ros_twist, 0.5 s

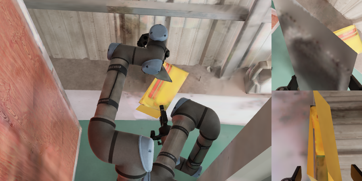R 535 -318 637, 99 -13 0, 0 0 100, 82. L 617 -293 1003, -1 0 -100, 34 -94 0, 84. Camera -95 33 2564, 37 -12 -92, -31 -95 0

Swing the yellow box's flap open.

right_twist: {linear: {x: -0.028, y: 0.053, z: 0.006}, angular: {x: 0.00, y: 0.00, z: -0.04}}
right_gripper: {position: 0.088}
left_twist: {linear: {x: 0.000, y: 0.000, z: 0.000}, angular: {x: 0.00, y: 0.00, z: 0.00}}
left_gripper: {position: 0.044}
